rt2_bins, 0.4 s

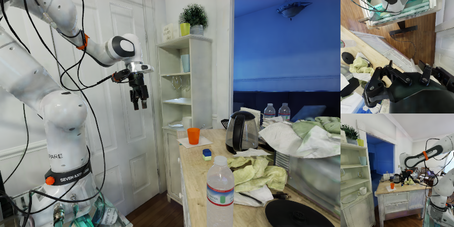R -34 328 248, 19 -7 -98, -96 17 -20, 88. Camera 615 -129 385, -69 70 -21, 72 69 -5

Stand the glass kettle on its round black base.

0 157 148 129 132 131 134 0
